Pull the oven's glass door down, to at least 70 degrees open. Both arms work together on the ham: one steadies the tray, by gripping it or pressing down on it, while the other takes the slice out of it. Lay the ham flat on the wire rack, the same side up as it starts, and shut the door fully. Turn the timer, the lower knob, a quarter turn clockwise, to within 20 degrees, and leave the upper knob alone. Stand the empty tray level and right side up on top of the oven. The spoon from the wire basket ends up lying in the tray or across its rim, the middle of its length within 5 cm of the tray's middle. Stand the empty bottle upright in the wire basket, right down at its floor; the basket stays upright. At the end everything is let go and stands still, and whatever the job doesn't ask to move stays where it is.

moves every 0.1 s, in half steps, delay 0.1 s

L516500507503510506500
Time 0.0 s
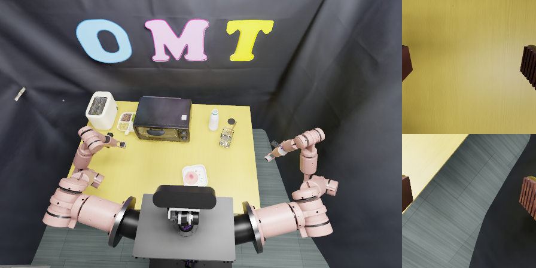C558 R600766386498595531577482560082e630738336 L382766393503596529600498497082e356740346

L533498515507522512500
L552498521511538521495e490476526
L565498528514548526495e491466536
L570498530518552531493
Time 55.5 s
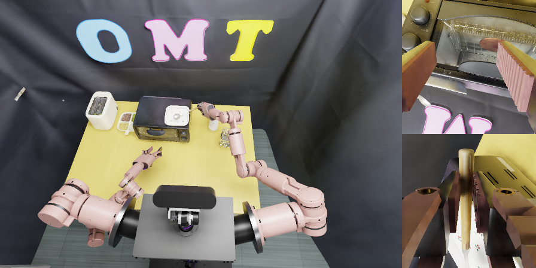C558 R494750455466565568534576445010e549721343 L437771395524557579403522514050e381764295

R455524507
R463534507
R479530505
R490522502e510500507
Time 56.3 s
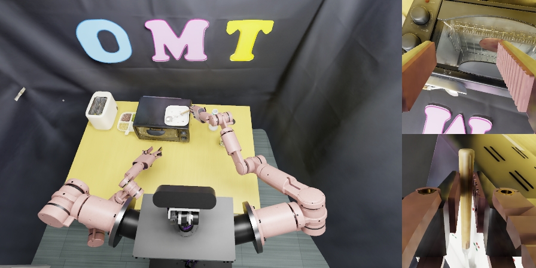C558 R484759457465564568533577445010e547717345 L437771395524557579403522514050e381764295

hold
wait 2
R500500500500502500514
R500498500500500500507
R500498497500500500516
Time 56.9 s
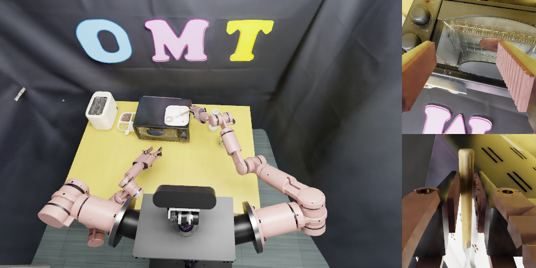C558 R484760457465564568533577445015e547717345 L437771395524557579403522514050e381764295

R501498499500500500509
R500500497500500500507
hold
hold
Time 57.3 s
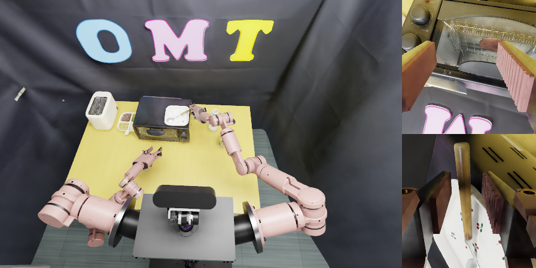C558 R484759457465564568533577445026e548718345 L437771395524557579403522514050e381764295

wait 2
R508480486
R516462471
R526458467504492493508
R536460468507486484508
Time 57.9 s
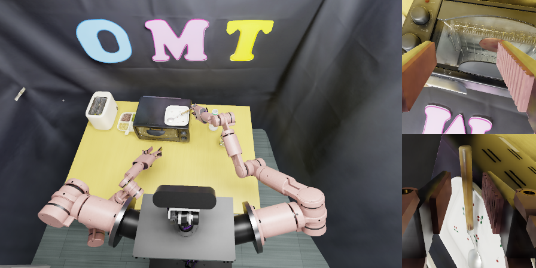C558 R487754452465564568534576445027e548721343 L437771395524557579403522514050e381764295

R549480486510474469512
R558498502516464457508
R565504509517462453512
R567506508518460451508
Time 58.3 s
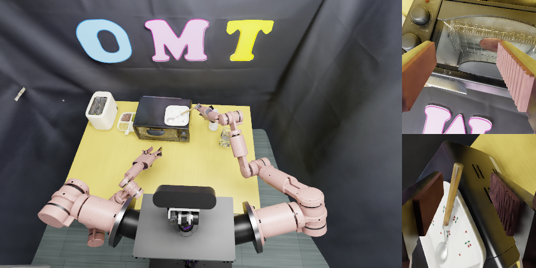C558 R497751449467567566564568463041e555725345 L437771395524557579403522514050e381764295

R568506509518460451512
R567506511517460450508
R565506509517460450512
R567504508517460453508
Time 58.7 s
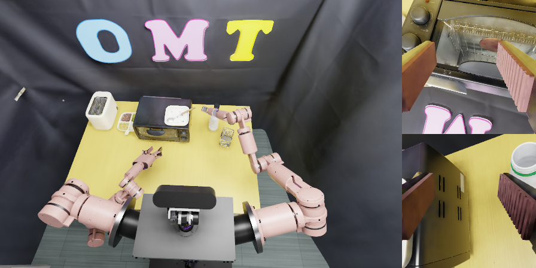C558 R511753451472570565591540496054e568727351 L437771395524557579403522514050e381764295

R564506508517462456511
R560506509516464457507
R546506507512474467508
R534502505508482477505
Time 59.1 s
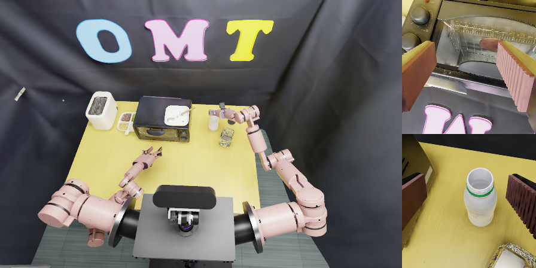C558 R523754452476571567596508526065e580727354 L437771395524557579403522514050e381764295

R516500501502490489500
R506500500
hold
hold
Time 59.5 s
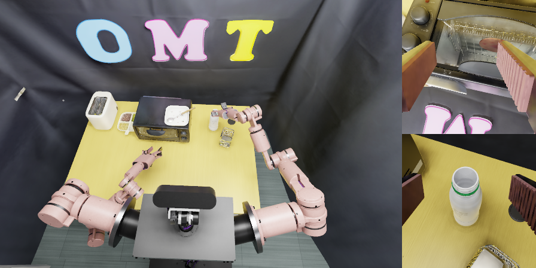C558 R526754453478571567595500532068e583727355 L437771395524557579403522514050e381764295

hold
R495520511
R491540522
R488556524500500500492
R487562529500500500492
R488550524499500499487
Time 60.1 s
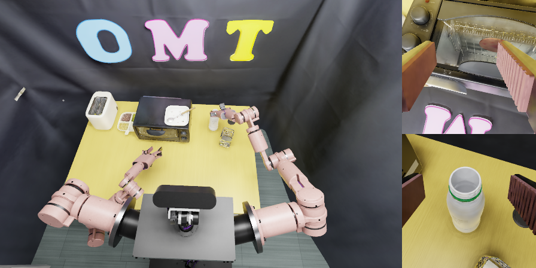C558 R525763458477571567595500531065e582727355 L437771395524557579403522514050e381764295

R491534519500500500492
R492526517500500500489
R493526516499500499493
R495512511500500500471
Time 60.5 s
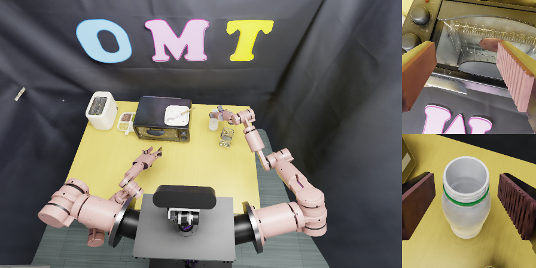C558 R523771462478571567595500531051e579727354 L437771395524557579403522514050e381764295

R497504503500500500475
R500500500500500500484
R500500500500500500491
R500500500500500500491
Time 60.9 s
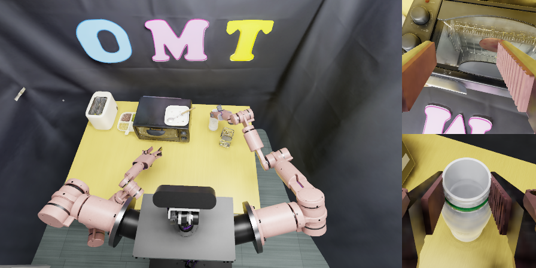C558 R522772463478571567595500531033e578725355 L437771395524557579403522514050e381764295

R500498500500500500491
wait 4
R500476500
R500452500
R501428499
R504414496
R520402472
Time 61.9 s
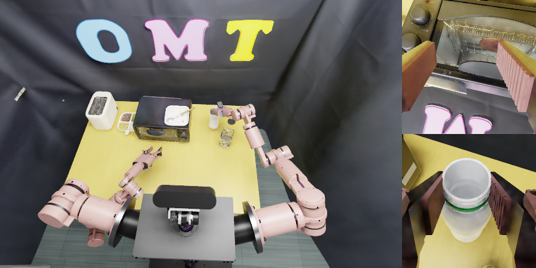C558 R522761462478572566595500532033e578723357 L437771395524557579403522514050e381764295

R535394448
R553420429
R562448413
R558472423
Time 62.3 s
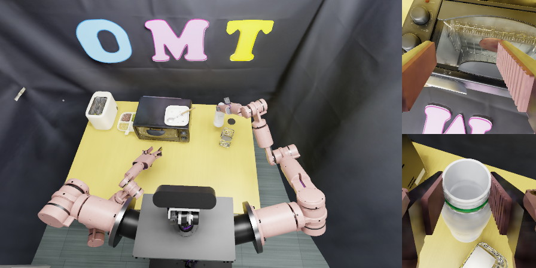C558 R531742449478571567595500532033e586722358 L437771395524557579403522514050e381764295

R545484441
R535498451e528526485
R530506459e522528482
R526512461
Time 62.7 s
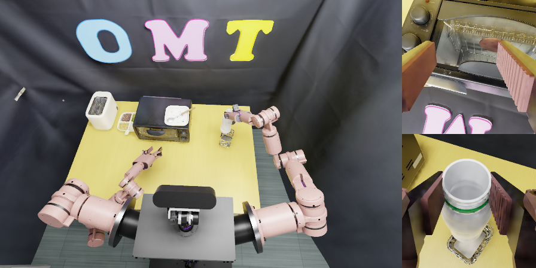C558 R540739436478571567595500531033e595727356 L437771395524557579403522514050e381764295

R526514464
R515508481
R504502496
hold
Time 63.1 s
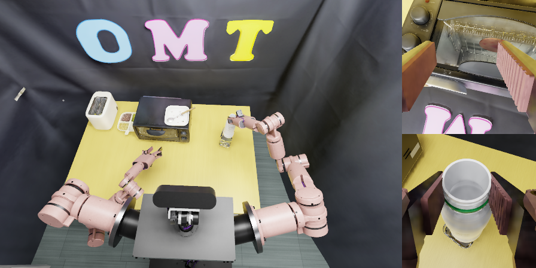C558 R544741430478571567595500531033e598731353 L437771395524557579403522514050e381764295

hold
R497506509
R495514517
R495522514
R496524510
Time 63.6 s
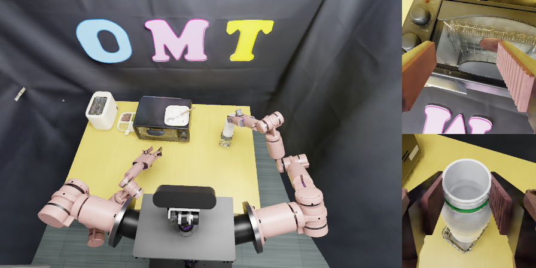C558 R543743433478571567595500531033e598731353 L437771395524557579403522514050e381764295

R499528504
R500530500
R500538497
R500544497
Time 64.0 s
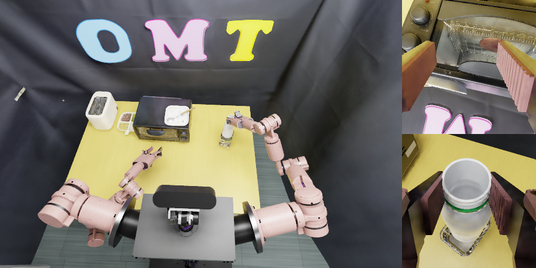C558 R543749434478571567595500531033e599734350 L437771395524557579403522514050e381764295

R501558499
R500568500
R500564497
R500554497
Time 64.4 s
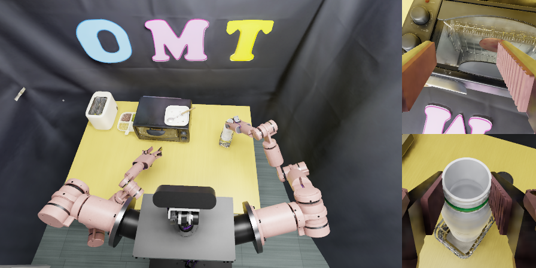C558 R543760434478571567595500531033e601740345 L437771395524557579403522514050e381764295

R500538497
R500524497
R500518500
R501518499
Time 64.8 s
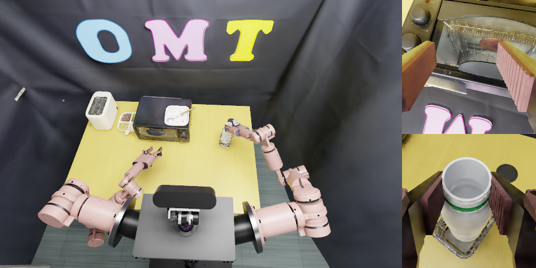C558 R543768434478571567595500531033e601743341 L437771395524557579403522514050e381764295

R501512499
hold
hold
hold
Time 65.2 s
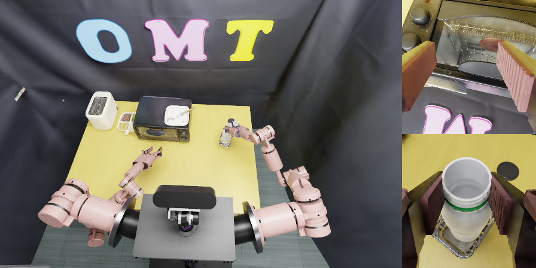C558 R543769434478571567595500531033e602744340 L437771395524557579403522514050e381764295

R500500500500500500514
R500500500500500500507
hold
hold
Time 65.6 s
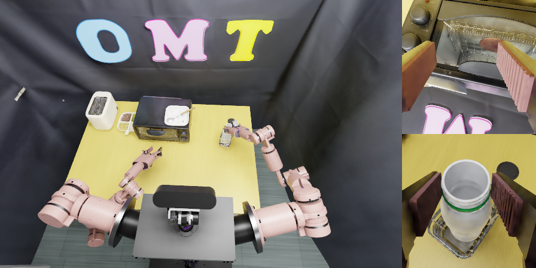C558 R543769434478571567595500531041e602744340 L437771395524557579403522514050e381764295

hold
hold
R500498500500500500513
R500498497500500500513
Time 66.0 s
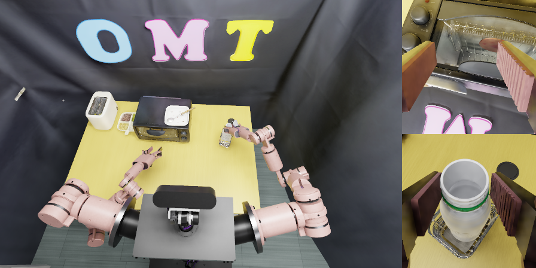C558 R543769434478571567595500531042e602744340 L437771395524557579403522514050e381764295

R504484487500500500512
R508468474
R514448459501500501506
R518436448501500501505
